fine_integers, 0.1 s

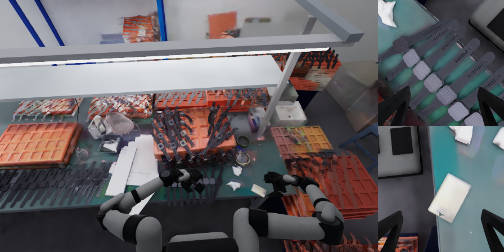R 331 -437 102, 4 49 -87, 100 -8 0, 89. L 362 -24 129, -5 -45 -89, -64 70 -32, 77. Camera -47 31 1179, 63 -3 -78, -6 -100 -1
33075,-43651,10165,-20138,-18627,-5348,8924,36165,-2408,12904,9624,-27109,6167,7697

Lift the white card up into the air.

33048,-43728,9725,-20203,-18437,-5592,8926,35415,-1256,13216,10632,-26050,6484,8362
